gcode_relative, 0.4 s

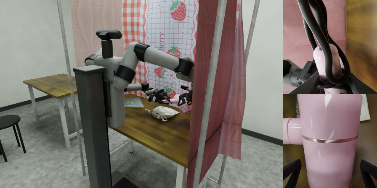R 445 -263 148, -2 55 -83, 93 -30 -22, 90. L 353 -185 180, -14 -95 -30, 7 29 -95, 31. Camera -639 -755 651, 73 60 -34, 64 -77 0

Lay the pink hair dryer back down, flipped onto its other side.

T1 G91 G1 X0.7 Y2.3 Z-4.6 A0.0 B0.0 C0.0 S90.0
T2 G91 G1 X0.0 Y0.0 Z0.0 A0.0 B0.0 C0.0 S0.0
